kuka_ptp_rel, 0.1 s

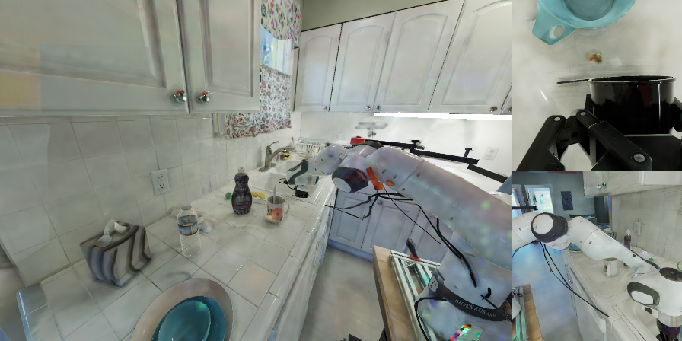R joints -20 68 -35 -71 46 132 148, 551 -531 -139, 10 -6 -99, -54 -84 0, 73. Camera 368 539 489, 41 -85 -33, -90 -44 2

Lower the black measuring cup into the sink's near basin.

PTP_REL {A1 -0.02, A2 -0.06, A3 0.06, A4 -0.05, A5 -0.07, A6 0.03, A7 0.01}
GRIP(33.2)
